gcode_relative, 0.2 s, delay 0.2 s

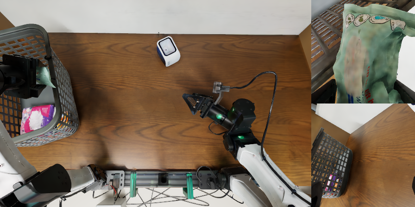R 298 -104 201, 64 73 -22, 34 -53 -78, 92. L 309 365 337, 52 -11 -85, 83 -16 53, 57. Camera 63 34 789, 33 -1 -94, 0 -100 1

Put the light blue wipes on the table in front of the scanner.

T1 G91 G1 X6.7 Y8.6 Z4.6 A3.7 B2.5 C2.6 S91.6
T2 G91 G1 X5.4 Y-23.4 Z0.6 A-2.1 B-2.8 C-3.9 S51.3
